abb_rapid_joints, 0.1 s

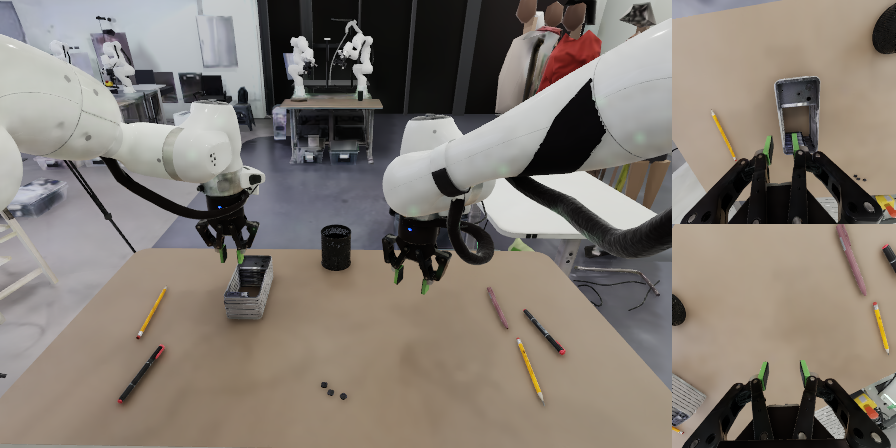R joints 16 12 8 -112 -2 124 62, 547 -160 108, 0 0 -100, -57 -82 0, 51. L joints -15 19 0 -98 3 119 -15, 631 241 117, 2 3 -100, -1 -100 -3, 28. Camera -104 -9 585, 89 1 -46, 1 -100 0
T_ROB_R: MoveAbsJ [16.2,11.9,8.5,-111.9,-2.0,124.5,62.4], vmax, fine, tool0;
T_ROB_R: g_MoveTo 50.5;
T_ROB_L: MoveAbsJ [-14.7,19.1,-0.4,-98.5,2.6,118.9,-15.3], vmax, fine, tool0;
T_ROB_L: g_MoveTo 28.5;

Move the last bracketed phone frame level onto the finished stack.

T_ROB_R: g_MoveTo 50.2;
T_ROB_L: MoveAbsJ [-15.5,14.4,-0.7,-103.5,2.7,119.1,-16.5], vmax, fine, tool0;
T_ROB_L: g_MoveTo 50.2;
